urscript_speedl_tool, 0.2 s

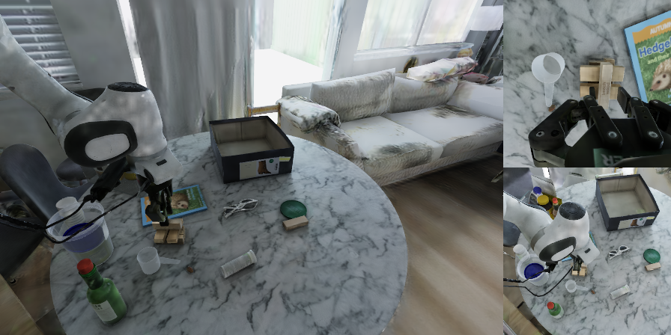R -223 484 468, 0 100 2, -2 -2 100, 38. Camera 570, 0 57 82, 100 -1 0

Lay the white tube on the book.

speedl(in_tool([-0.170, -0.087, -0.030, 0.00, -0.01, -0.43]), a=5)
rq_move(88)
